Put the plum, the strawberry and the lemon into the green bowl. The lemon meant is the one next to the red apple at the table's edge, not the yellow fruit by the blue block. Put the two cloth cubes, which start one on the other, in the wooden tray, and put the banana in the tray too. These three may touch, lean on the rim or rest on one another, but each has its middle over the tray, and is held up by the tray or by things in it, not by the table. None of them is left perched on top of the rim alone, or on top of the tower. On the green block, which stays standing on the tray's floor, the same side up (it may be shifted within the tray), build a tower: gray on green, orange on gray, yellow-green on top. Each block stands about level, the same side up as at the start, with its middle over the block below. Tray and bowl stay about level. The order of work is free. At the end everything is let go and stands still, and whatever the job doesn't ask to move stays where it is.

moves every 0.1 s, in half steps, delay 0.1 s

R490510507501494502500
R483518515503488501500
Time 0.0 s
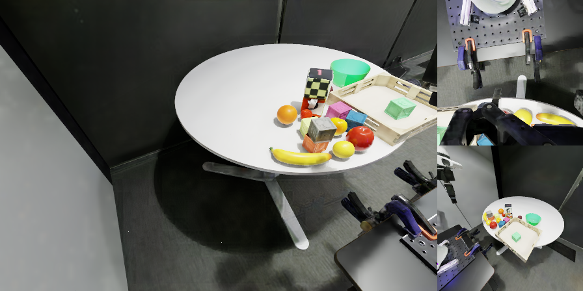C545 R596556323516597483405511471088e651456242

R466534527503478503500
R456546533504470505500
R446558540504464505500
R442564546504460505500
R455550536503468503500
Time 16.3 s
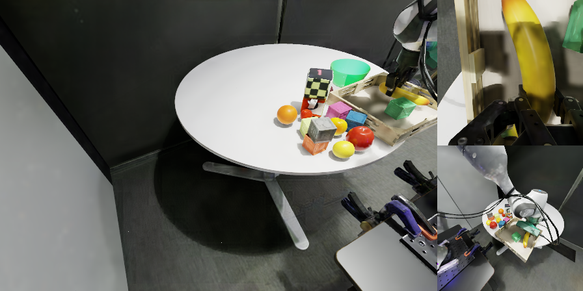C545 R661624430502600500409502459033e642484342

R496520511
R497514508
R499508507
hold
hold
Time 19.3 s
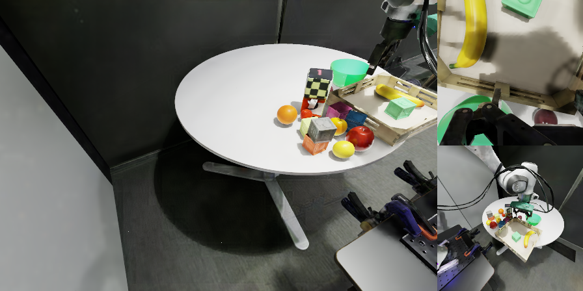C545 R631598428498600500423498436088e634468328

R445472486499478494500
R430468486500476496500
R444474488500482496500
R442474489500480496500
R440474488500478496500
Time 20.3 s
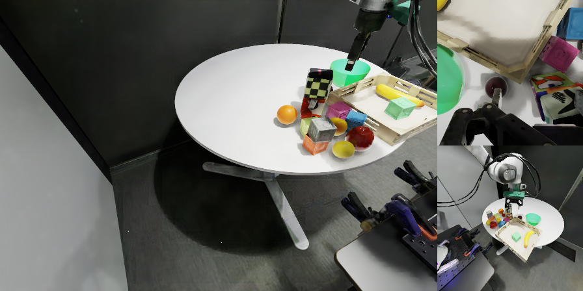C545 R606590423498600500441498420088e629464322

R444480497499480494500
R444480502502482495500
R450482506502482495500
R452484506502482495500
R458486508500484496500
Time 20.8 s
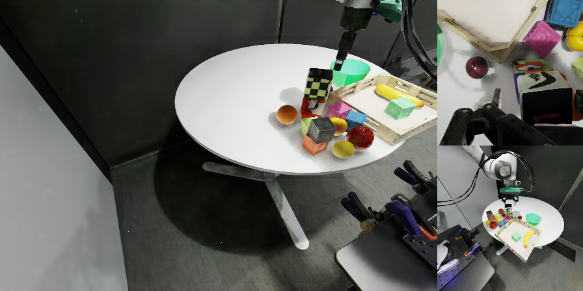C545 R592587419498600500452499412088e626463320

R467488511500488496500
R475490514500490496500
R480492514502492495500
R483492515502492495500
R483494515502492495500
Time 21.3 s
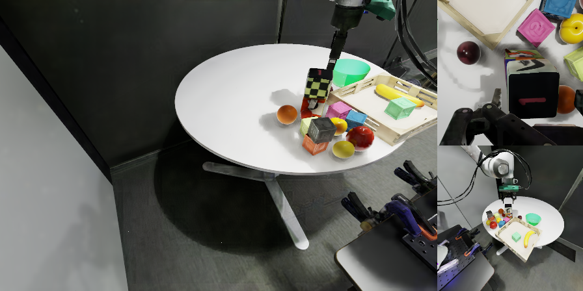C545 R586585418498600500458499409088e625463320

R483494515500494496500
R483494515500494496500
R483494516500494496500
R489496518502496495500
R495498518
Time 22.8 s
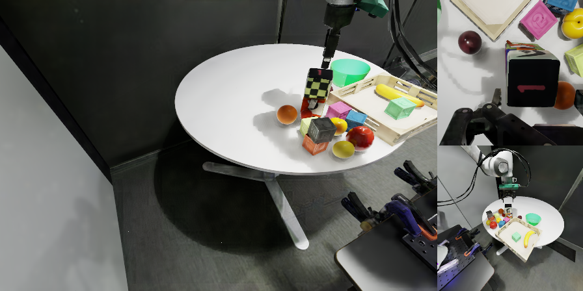C545 R583584420500600500462500408088e623464321

hold
R504496498
R504496498
R501498497
R501498497
R501498497
R501498497
R501498497
R500516500500496500500
R496536502498492501500
R496554502498492501500
R497562503501494502500
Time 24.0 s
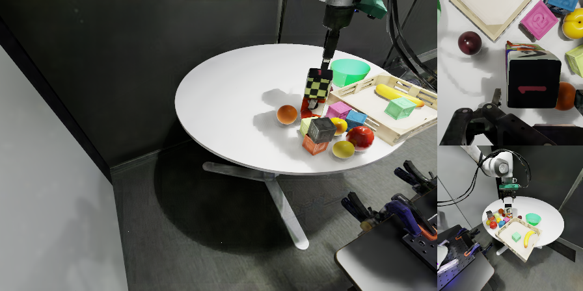C545 R583586420501600499462500408088e623465322

R497562508501494502500
R496554511503494503500
R496538511503494503500
R496530511503496503500
R496526511503496503500
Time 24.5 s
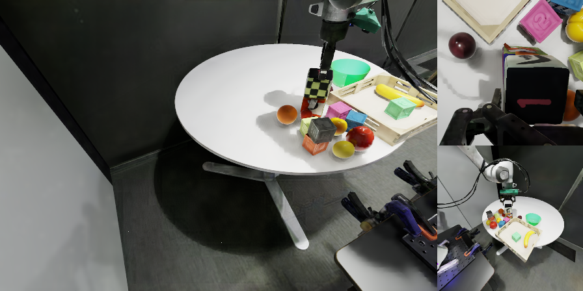C545 R583594419501600498463499407088e622468325

R496528511505496502500
R496530511505496502500
R498532510503496503500
R497528508503496503500
R498522510503496503500
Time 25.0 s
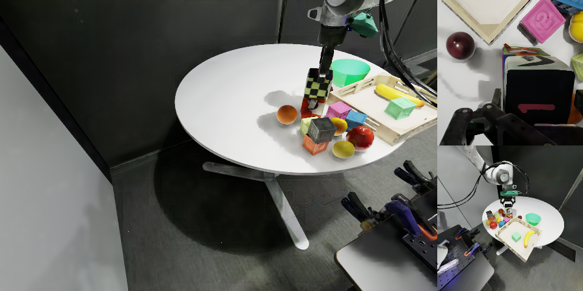C545 R583598419501600498463499407088e621469327

R498516510503496503500
R498512510503496503500
R496510511506496504500
R496510511506496504500
R499510507
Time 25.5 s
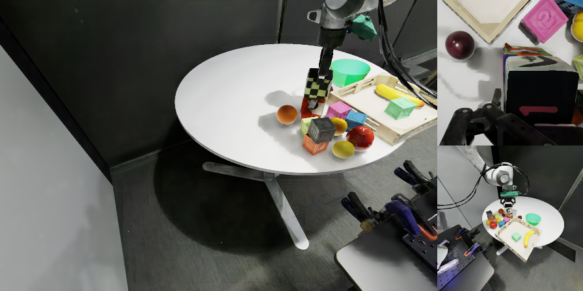C545 R582599420501600499463500407088e621470327

R501508502
R502506499
hold
hold
R501498497
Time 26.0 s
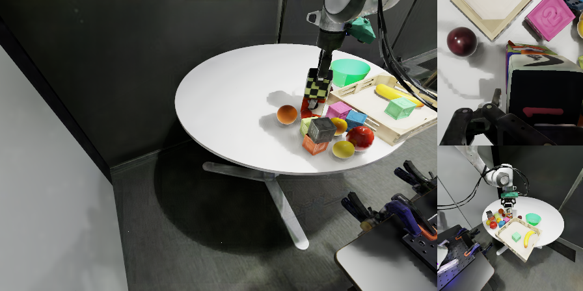C545 R582600421500600501465501406088e621471328

R501496497
R501496497
R501496497
R498496496
R498496496
R498496496
R498496496498500501460
R498496496498500501460
R498496496498500501460
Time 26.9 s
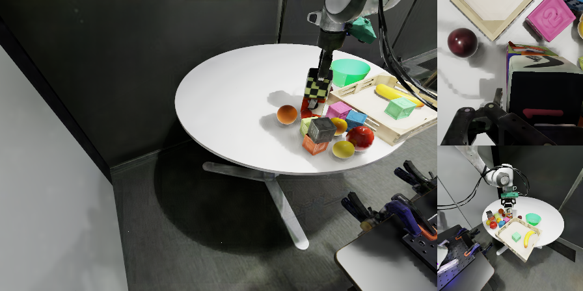C545 R583600421500600501465501406075e621470328

R498498496498500501460
R500484496497500499460
R500470496497500499460
R502448495497500499460
R506430495
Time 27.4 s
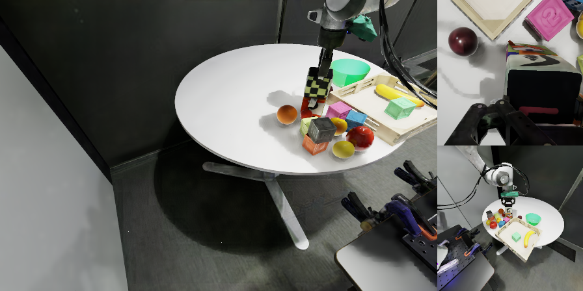C545 R582597421500600501465501406068e622469326

R525430488498490501490
R542436481498482501490
R565458470498472501490
R581476461497466499490
R576488459497468499490
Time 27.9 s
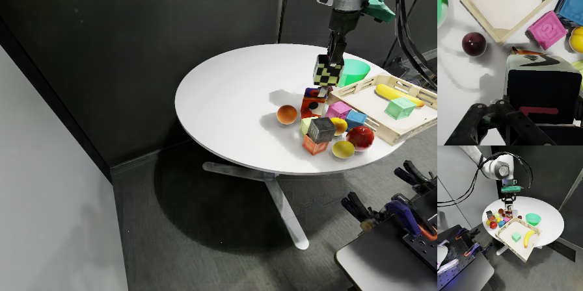C545 R591587419500600501477501403068e626463320

R577498458498468501490
R576504459498466501490
R571508463501466502490
R575514466502464504490
R575518468503464503490
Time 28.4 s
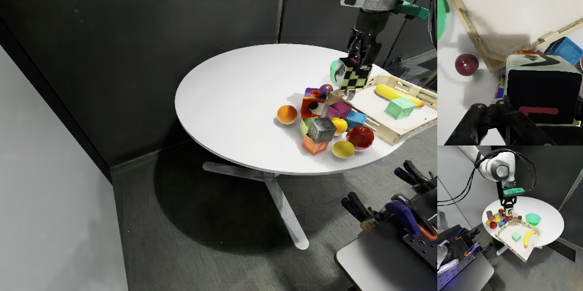C545 R607588411501600499499499400068e631459315

R574520468503464503490
R574528468503464503490
R572534469503464503490
R571538472503464503490
R549526482503474503490
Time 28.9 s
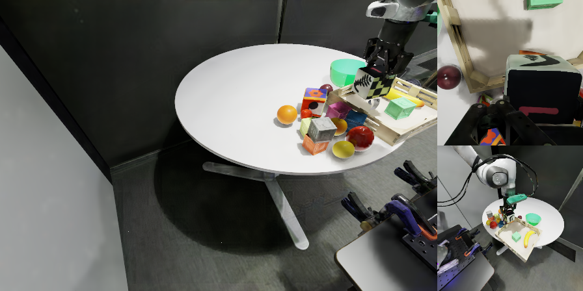C545 R622595404501600499523499403068e635458312

R546534485503476501490
R545542488503476501490
R544546491503476501490
R542560496503480501490
R534566502503484501490
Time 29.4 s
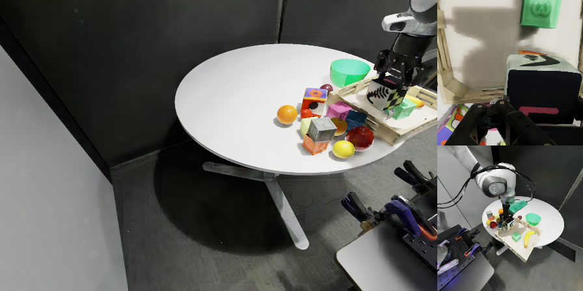C545 R631602399500600499537499407068e638458313

R526566508503488501490
R517562512502492499490
R512554517
R508546518
R507538521
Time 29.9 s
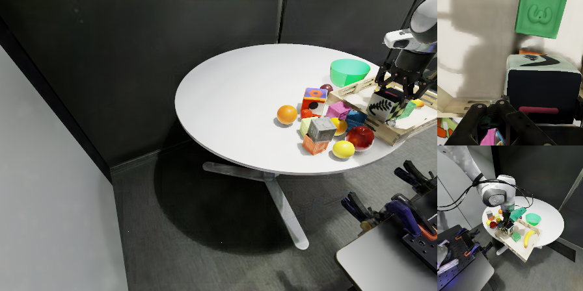C545 R634611397499600498542499409068e640461318

R506526523
R506524523
R507524525
R507522525
R507524525
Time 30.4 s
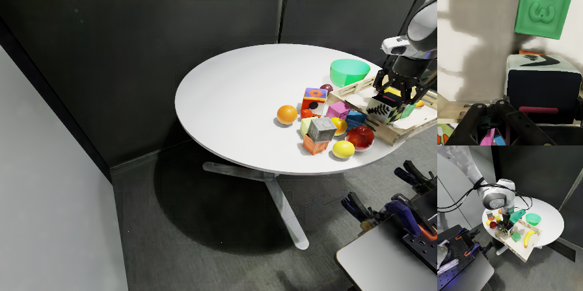C545 R634614397499600498542499409068e640463321

R507524525
R505522526
R505520526
R505518526
R506514528
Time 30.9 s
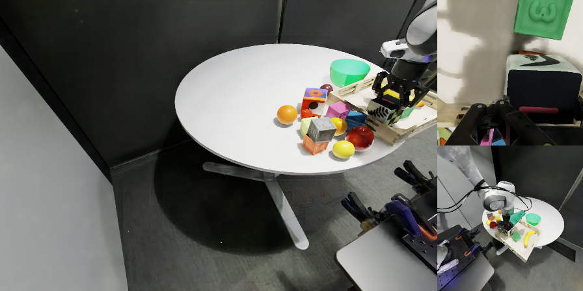C545 R634616396499600498542499409068e640464322

R506512528
R506512528
R506512528
R504512522
R500510515
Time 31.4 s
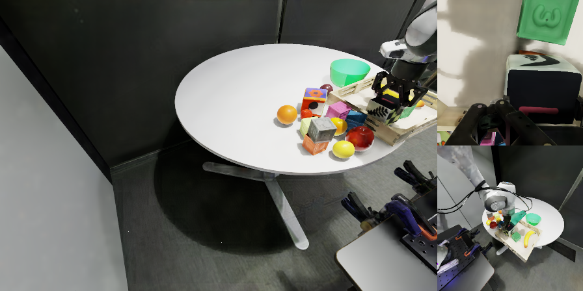C545 R635617399500600499543500410068e640464323

R497506508
R497500503
hold
R501496497
R500498496
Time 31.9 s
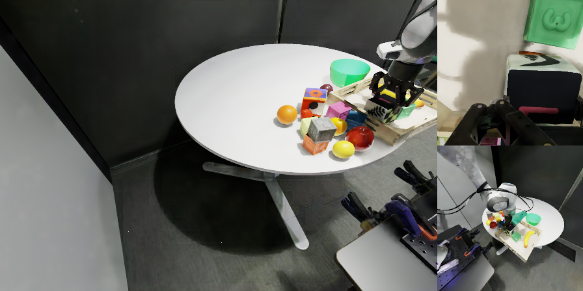C545 R634618400500600500542500409068e640466325

R500498496
R500498496
R500498496
R500498496
R500498496
R500498496
R500498496500500500520
R500498496500500500520
R500498496500500500520
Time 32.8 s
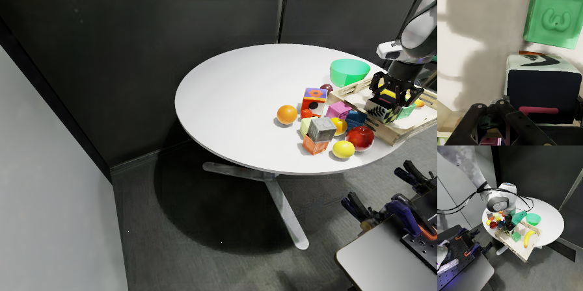C545 R634618400500600500542500409074e640466325

R501496497500500500514
R501496497500500500505
R502496499
R502496499
R502496499
hold
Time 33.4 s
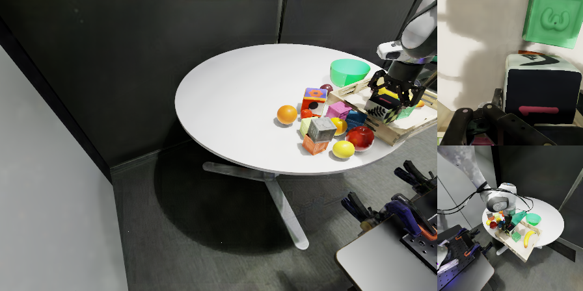C545 R634618400500600500542500409088e640465325

hold
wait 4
R500488500
R500474500
R499452498
R498436496
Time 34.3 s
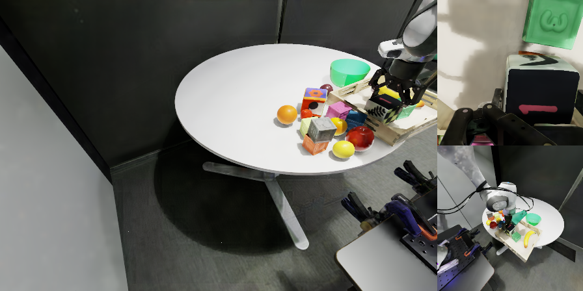C545 R635616401500600500542500409088e640464322

R488426499498504501500
R478424499499506503500
R458432504499514503500
R442442509499522503500
R422458516497530503500
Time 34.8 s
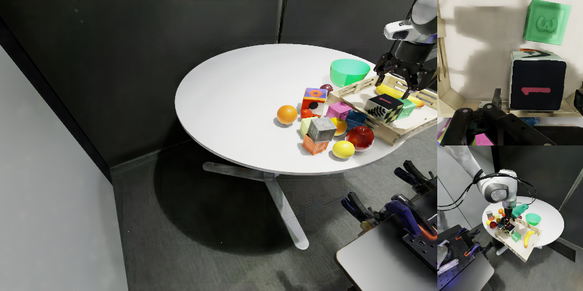C545 R633603402502600501537501407088e638459316

R406468526497536503500
R416480528497532503500
R412490534498534505500
R411498536496536506500
R418504538495534504500
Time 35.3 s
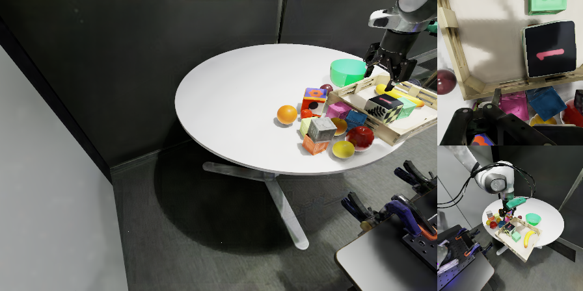C545 R619597405502600502517502402088e634459314

R411514541495536504500
R405520546495538504500
R414524542495534504500
R411528545495534504500
R409530546495538503500
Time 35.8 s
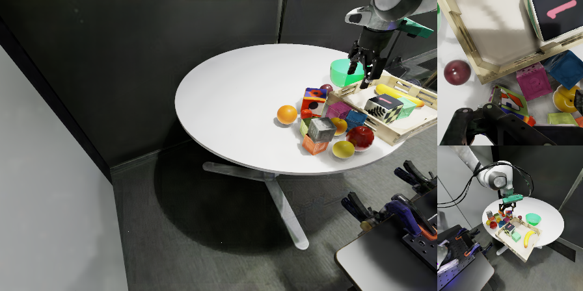C545 R605598410501600502496502400088e630461318

R417528545495534503500
R421530543496532502500
R428530540496530502500
R437530536496526502500
R444528532496522502500
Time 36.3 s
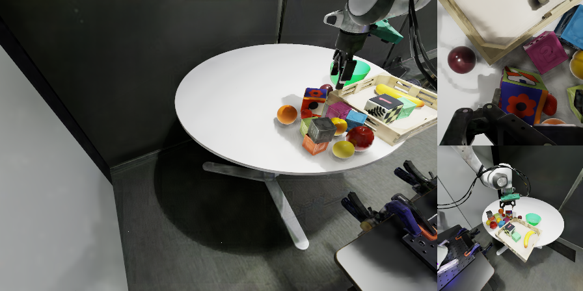C545 R592600415501600502477502403088e625466323

R457524526495516503500
R464522523495514503500
R468520521495512503500
R467520520496512502500
R465520516496512502500
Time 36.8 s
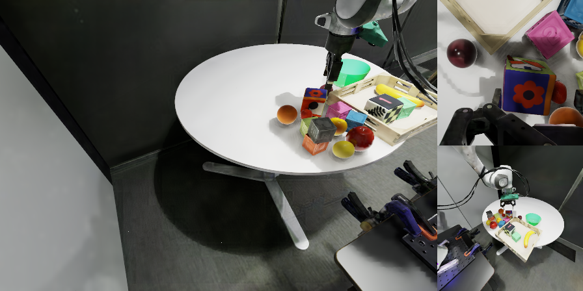C545 R588602418500600502469502405088e623468326

R465520514496510500500
R465520516494510501500
R471520513495508503500
R477518513496506502500
R483518510496504502500
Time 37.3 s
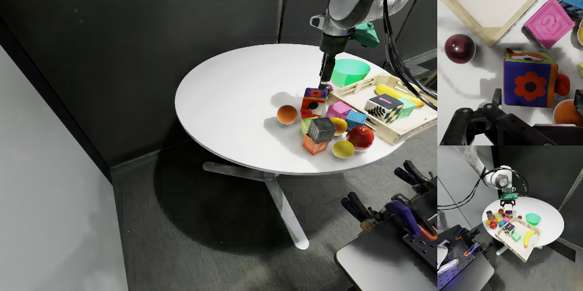C545 R584602419501600502464502407088e621470327

R484516509
R484514509
R484514508
R485514507
R489512505
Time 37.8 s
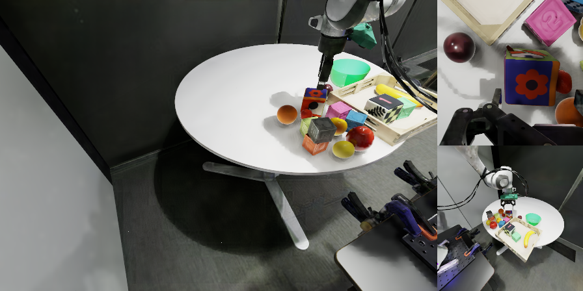C545 R583604420500600501463501407088e620471328

R495506504
hold
hold
R504496498
R503496497
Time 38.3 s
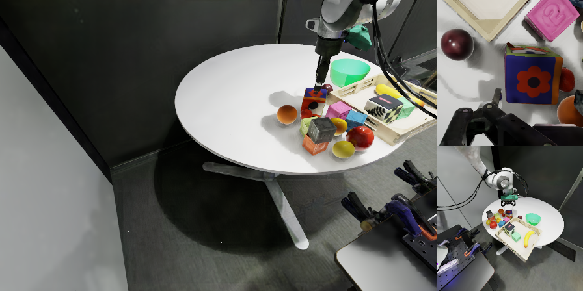C545 R582605421500600500463500407088e619473330

R502498495
R502498495
R502498495
R502498495
R502498495
R502498495
R505516497
R510536498500502500500
R511552499
R506560504
R502560508
R499554512
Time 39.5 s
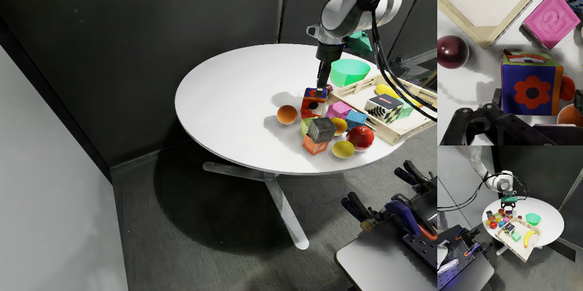C545 R584611419501600498462499407088e619474331

R498538514
R496532515
R497526517
R497528517
R497530517
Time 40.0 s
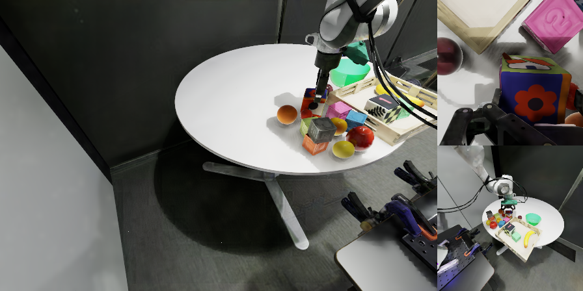C545 R584616419501600498462499407088e618477333

R497532517
R495530518
R495522518
R495516518
R494512520
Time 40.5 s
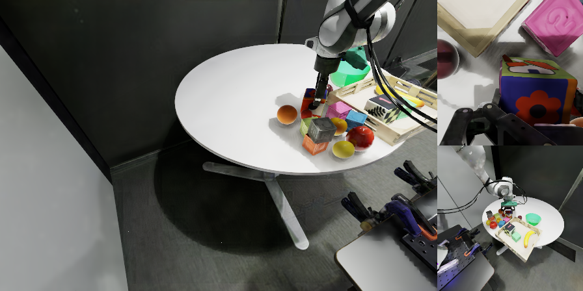C545 R584618418501600498462498407088e618478335

R494512520
R494512520
R497512517
R499510512
R499506507
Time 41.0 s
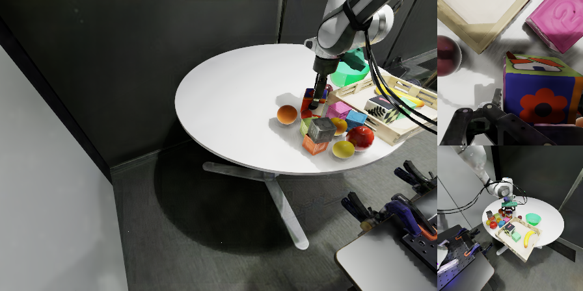C545 R584620420500600500462500407088e618479335

R502500504
hold
R502496499
R502496499
R501498497
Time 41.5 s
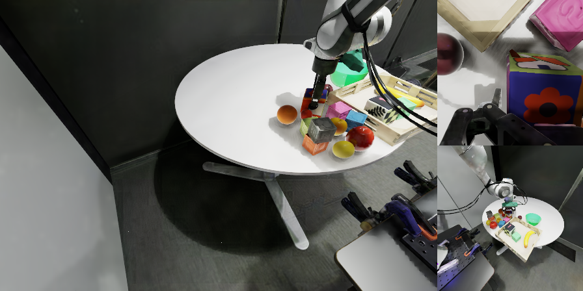C545 R583620421500600500462500407088e618480336

R501498497
R501498497
R501498497
R501498497
R500498496
R500498496498500501460
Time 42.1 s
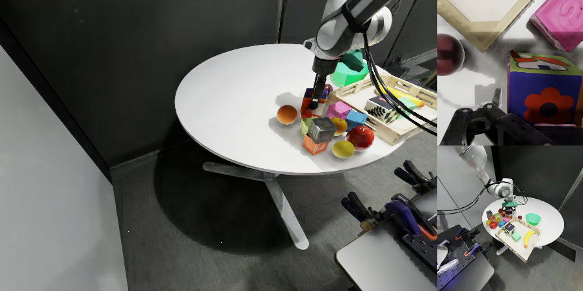C545 R584620421500600500462500408088e618480336

R500498496498500501460
R500498496498500501460
R500498496498500501460
R498498496498500501460
R498498496498500501460
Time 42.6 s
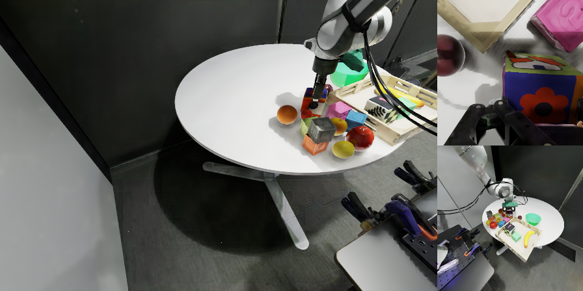C545 R584620421500600500462500408070e618480336

R498498496498500501460
R498498496
R498498496
R498498496
hold
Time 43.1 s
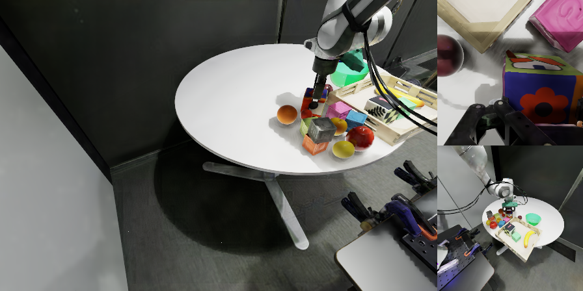C545 R584620421500600500462500408070e618480336

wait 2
R500484500
R500468500
R502442499
R504422500500502500490
R514400498500508500490
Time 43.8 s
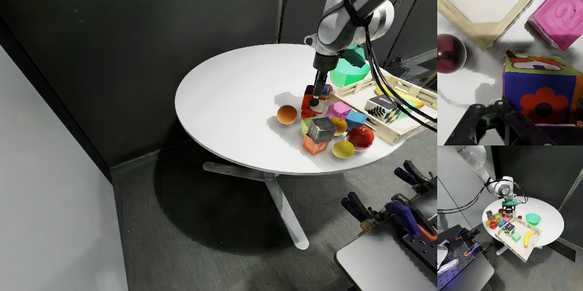C545 R584614421500600499462500408070e619477333

R525388497500512500490
R541396494501522502490
R554410493501528502490
R571436492500536500490
R583456493502542499490
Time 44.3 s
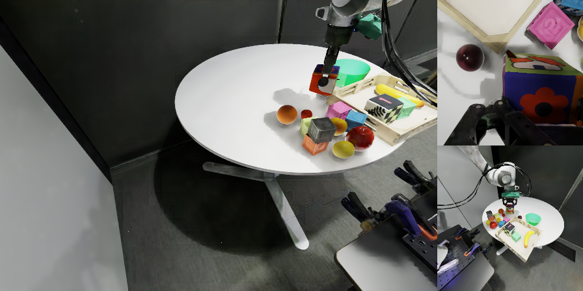C545 R591595422500600499451499413070e623469327

R592482495502546499490
R595498496500550500490
R573506497500540500490
R571520501503540501490
R572528502503542501490
